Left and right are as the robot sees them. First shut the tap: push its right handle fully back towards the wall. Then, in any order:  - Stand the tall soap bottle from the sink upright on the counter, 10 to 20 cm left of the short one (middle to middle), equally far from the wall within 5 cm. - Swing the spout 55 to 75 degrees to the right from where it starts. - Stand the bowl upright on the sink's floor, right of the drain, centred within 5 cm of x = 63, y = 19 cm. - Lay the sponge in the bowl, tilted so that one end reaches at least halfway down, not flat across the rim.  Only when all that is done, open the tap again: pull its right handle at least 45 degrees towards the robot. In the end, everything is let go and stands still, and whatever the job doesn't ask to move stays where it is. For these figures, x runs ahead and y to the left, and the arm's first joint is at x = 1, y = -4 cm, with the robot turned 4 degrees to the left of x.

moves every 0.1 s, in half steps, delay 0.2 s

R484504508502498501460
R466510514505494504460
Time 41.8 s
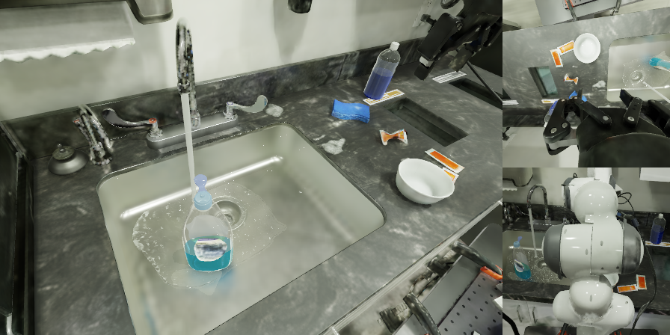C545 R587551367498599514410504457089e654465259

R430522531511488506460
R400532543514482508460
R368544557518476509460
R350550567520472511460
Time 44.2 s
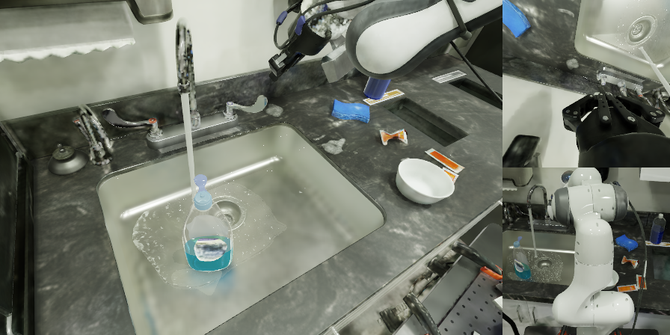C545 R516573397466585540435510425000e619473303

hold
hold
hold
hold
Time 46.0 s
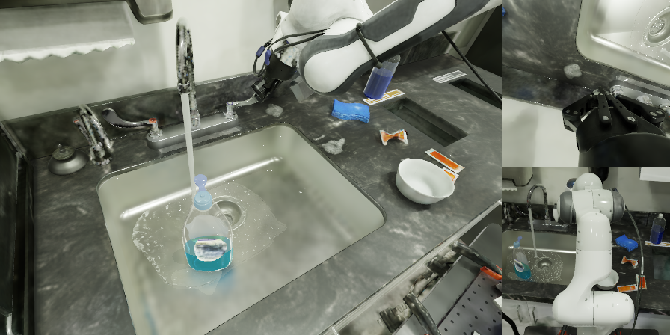C545 R511597413474590534434509426000e606489320

R470500545496496502500
R473498534496496502500
R473498527494494501500
R473496525493494502500
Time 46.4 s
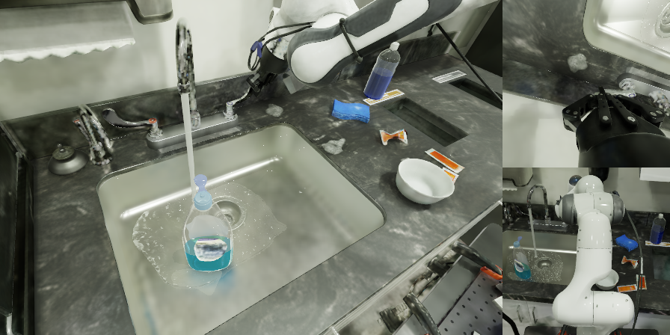C545 R508597421474590535433510426000e604495325

R478496518495494503500
R482496514495496503500
R488496508495496503500
R488494508495496503500
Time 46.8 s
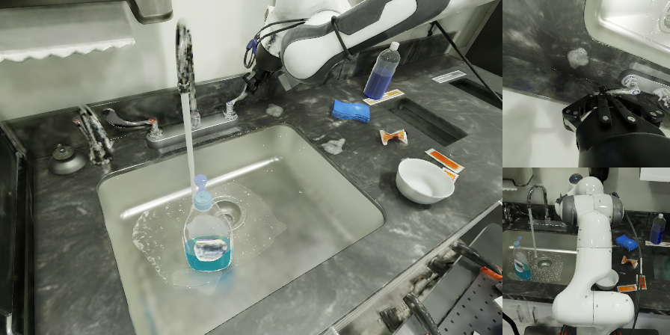C545 R506598423475590535434510426000e602497326

R487494507495496503500
R487492507495494503500
R487492507498494503500
R487494507499494504500
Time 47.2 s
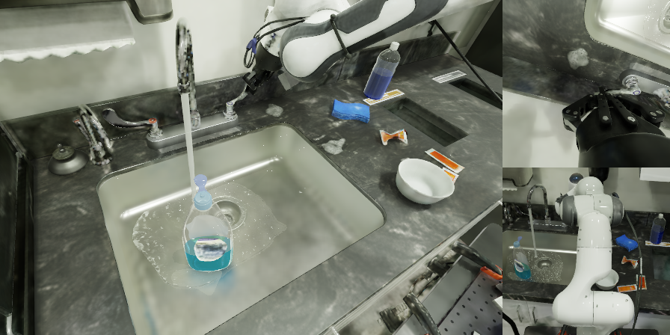C545 R507598423475591534434509426000e602498326

R487494507499496504500
R487494507499496504500
R499490492499496504540
R511488476499496504540
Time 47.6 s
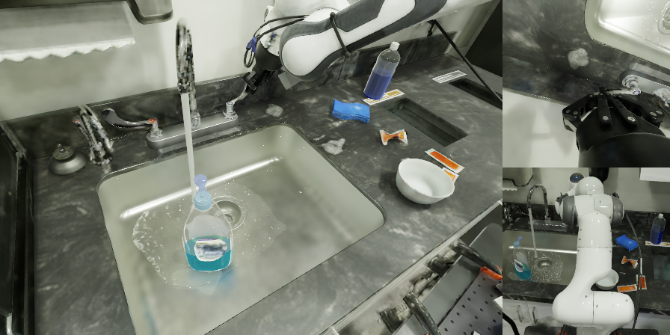C545 R507598423475591533434509426000e602498327

R533472442497508508540
R552454406494518508540
R579432371489538507540
R604414350486554504540
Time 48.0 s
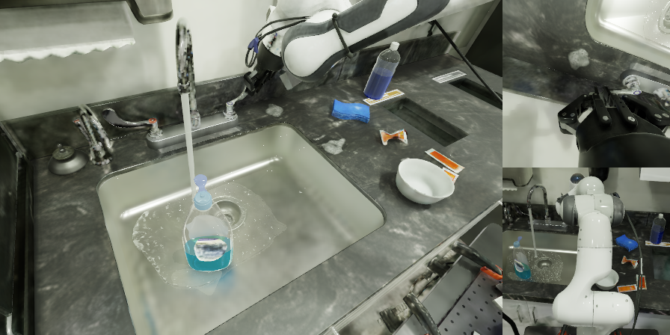C545 R507597423474590534433508427025e603496325

R638424336487550497540
R665442327486540489540
R692470325486526479532
R704488330487516474523
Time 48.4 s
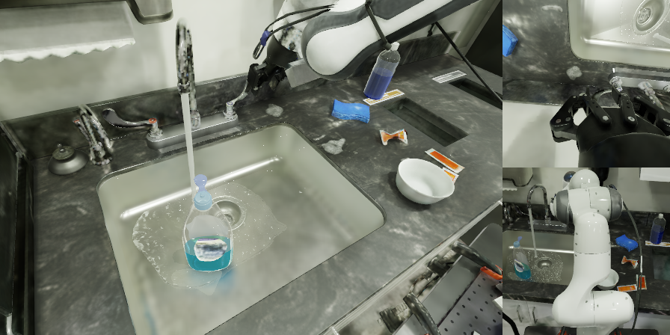C545 R517586404479592534417502444066e610481311

R707498332488510473514
R704502332488506473505
R700502332488504473500
R697500332490504471500
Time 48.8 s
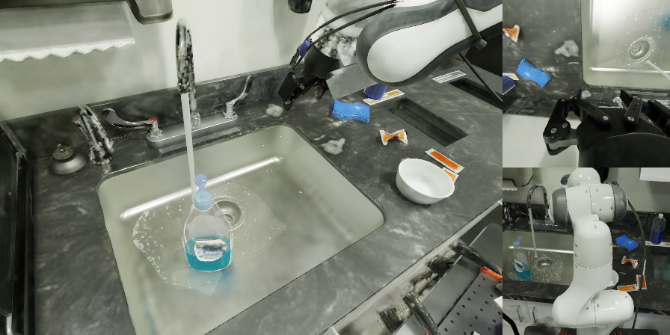C545 R538585387491595530415508448089e621470298

R694498335491502473500
R693498337491502473500
R687504342491502475500
R682508348491502475500
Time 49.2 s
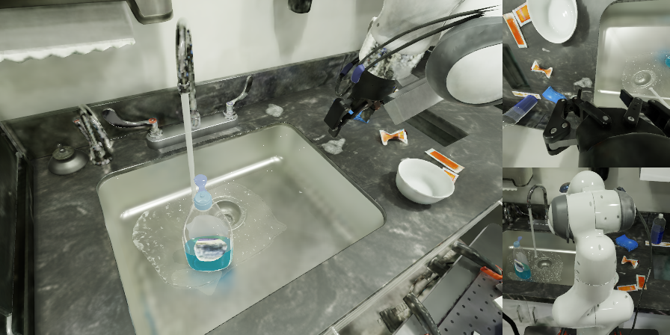C545 R564586365506597524416518449089e637464281

R654534380495500481500
R628558410497500485500
R593566444499498489500
R568568469499500494500
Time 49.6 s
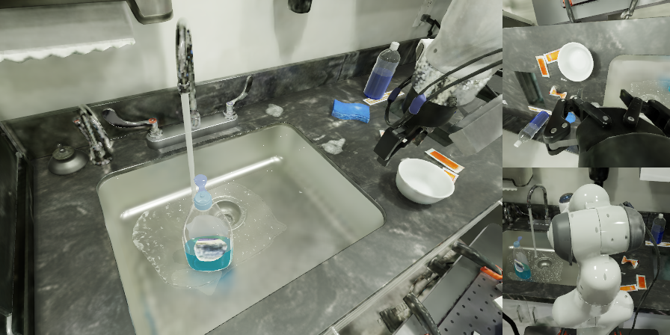C545 R584588349515597520418524448089e649463270

R545548485
R534534489
R527522488
R524518489
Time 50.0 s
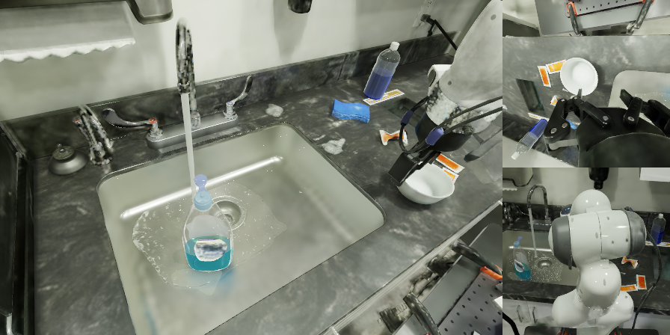C545 R589595346517597520419525448089e651464268

R524516489
R524516489
R521514489
R515508491
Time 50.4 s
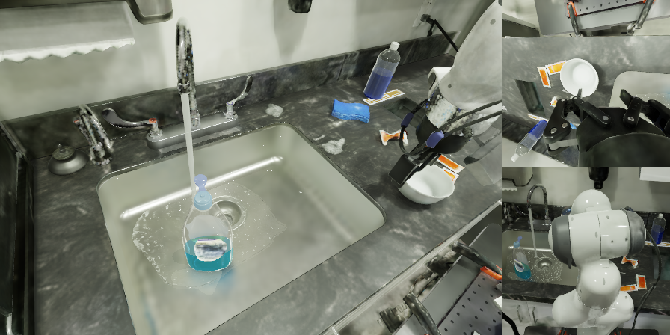C545 R591596346517597519418525448089e650464268

R507500495
R501496498
R500492500
R500494500
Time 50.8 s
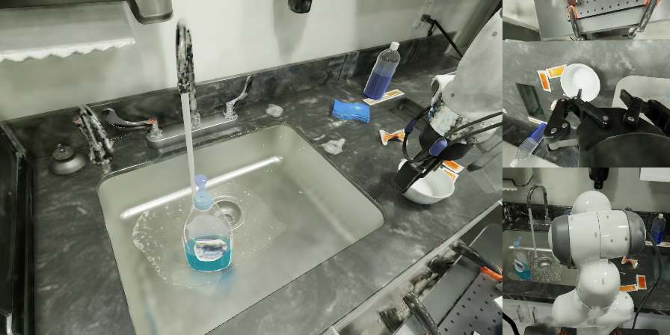C545 R592598345518597519418525448089e651464268

hold
hold
hold
hold
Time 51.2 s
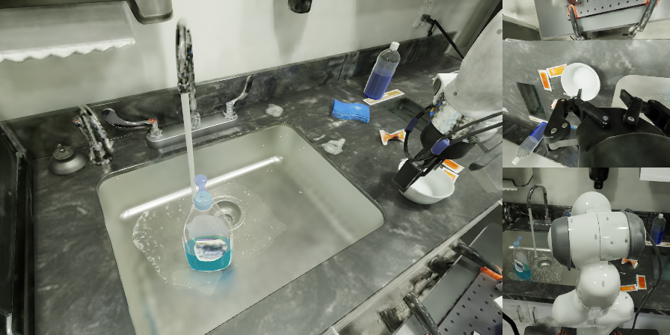C545 R592597345517596520418525448089e651464267

hold
R503512502500500497460
R506524505500500497460
R511542509498500499460
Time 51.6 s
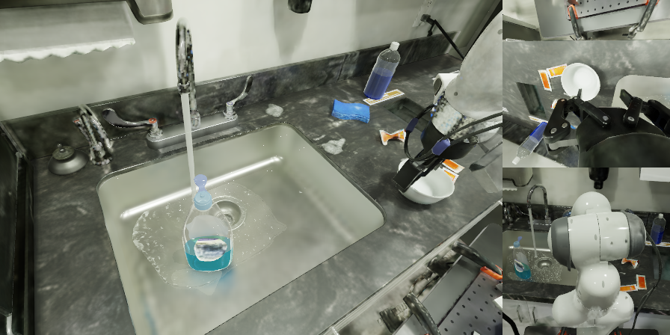C545 R592597345517596520418525448088e651464267

R508558512498500499460
R507560511497500500460
R503554510497500500460
R497538508497500500460
